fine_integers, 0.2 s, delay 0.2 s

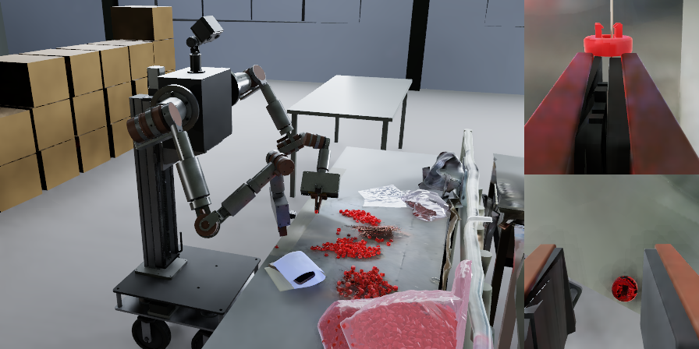R 504 -246 65, 7 14 -99, 45 -89 -10, 20. L 589 -71 87, 6 -71 -71, -100 -9 0, 1. Base. Head 0 50. Camera 954 -1799 866, -30 89 -34, 95 32 0
50373,-24591,6513,-29350,-6881,-1543,2044,58916,-7148,8722,18455,-16884,7640,103,0,0,0,-1,8729

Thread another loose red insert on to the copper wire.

48408,-25824,4519,-31104,-3418,-158,1983,58915,-7148,8722,18440,-16900,7667,0,-8,-9,0,0,8716
